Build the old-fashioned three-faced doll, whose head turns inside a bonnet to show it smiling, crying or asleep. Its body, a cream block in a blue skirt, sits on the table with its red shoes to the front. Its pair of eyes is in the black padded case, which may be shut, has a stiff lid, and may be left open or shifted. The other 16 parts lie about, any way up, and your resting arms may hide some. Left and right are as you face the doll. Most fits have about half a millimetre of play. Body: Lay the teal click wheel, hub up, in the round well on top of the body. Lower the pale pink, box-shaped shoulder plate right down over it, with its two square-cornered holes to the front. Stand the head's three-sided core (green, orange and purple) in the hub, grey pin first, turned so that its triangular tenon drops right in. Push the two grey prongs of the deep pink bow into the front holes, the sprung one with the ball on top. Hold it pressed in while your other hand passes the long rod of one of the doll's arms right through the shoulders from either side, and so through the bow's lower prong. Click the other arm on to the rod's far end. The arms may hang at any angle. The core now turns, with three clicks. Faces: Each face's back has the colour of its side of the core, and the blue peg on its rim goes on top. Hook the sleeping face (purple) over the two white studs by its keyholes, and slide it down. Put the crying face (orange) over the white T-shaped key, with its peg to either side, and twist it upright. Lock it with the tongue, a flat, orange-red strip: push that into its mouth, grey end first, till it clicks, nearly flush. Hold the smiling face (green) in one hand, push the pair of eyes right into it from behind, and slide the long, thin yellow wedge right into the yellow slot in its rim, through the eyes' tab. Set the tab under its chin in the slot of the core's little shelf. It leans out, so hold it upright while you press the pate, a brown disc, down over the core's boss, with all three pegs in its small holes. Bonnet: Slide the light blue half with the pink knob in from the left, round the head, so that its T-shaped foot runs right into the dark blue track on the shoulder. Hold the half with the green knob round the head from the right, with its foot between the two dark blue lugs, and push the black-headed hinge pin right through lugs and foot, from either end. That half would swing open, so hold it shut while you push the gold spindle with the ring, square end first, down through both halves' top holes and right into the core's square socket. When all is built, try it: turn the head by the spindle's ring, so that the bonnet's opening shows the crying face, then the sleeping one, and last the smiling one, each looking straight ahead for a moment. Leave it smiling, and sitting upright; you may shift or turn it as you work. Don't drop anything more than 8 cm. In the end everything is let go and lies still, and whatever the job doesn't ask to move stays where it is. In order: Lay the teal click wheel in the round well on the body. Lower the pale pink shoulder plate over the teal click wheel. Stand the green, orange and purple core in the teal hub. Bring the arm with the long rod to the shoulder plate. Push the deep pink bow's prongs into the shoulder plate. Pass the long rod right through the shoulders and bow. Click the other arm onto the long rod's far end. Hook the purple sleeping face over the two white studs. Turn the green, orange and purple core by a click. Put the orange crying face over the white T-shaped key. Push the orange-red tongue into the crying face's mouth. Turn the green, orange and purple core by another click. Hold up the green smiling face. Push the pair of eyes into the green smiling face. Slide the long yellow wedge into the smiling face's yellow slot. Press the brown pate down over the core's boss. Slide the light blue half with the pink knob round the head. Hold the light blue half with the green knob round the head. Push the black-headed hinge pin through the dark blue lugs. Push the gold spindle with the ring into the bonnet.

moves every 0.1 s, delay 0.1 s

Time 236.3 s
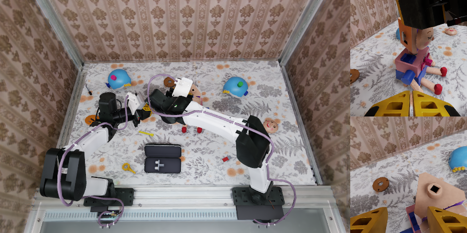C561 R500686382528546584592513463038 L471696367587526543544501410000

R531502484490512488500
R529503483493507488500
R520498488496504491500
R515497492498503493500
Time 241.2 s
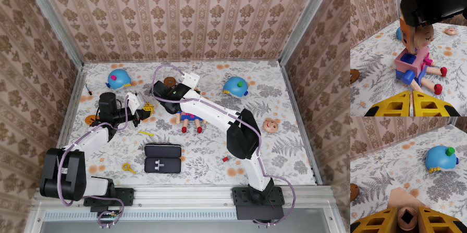C561 R512691386544550574586499449019 L471696367587526543544501410000

R499501499501500500481
R499501499501500500481
hold
hold
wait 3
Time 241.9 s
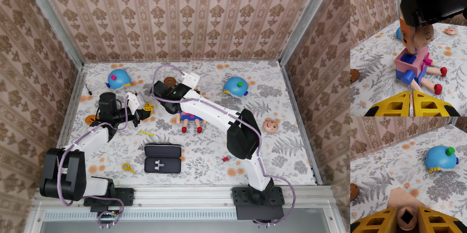C561 R512691386544550574586500449019 L471696367587526543544501410000

R499501500501493501490
R500502501501486501490
R498501501500479501490
R496501503499475499490
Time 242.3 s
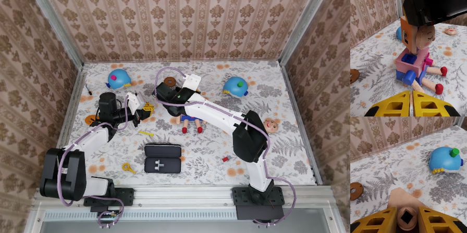C561 R512691385537549579590503456019 L471696367587526543544501410000

R496501506498474498490
R497501508499474498490
R500501510500475498490
R501500510500474498490
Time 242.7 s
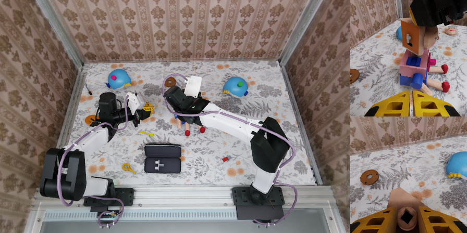C561 R511691384518550585597503478020 L471696367587526543544501410000

R500500510500474498490
R500500510500474498490
R501501509500474497490
R501501508501474498490
